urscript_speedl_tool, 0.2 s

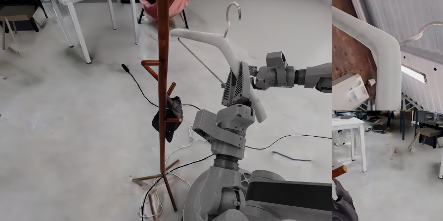R 264 557 662, -83 36 43, 47 0 89, 119. L 200 350 444, 22 -39 89, 31 -84 -45, 29. Camera 1563, 0 76 65, 100 -1 0

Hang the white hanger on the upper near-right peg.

speedl(in_tool([0.000, 0.000, 0.000, 0.00, 0.00, 0.00]), a=5) # right
rq_move(3) # right
speedl(in_tool([0.037, -0.035, 0.071, 0.03, 0.07, 0.05]), a=5) # left
rq_move(255) # left
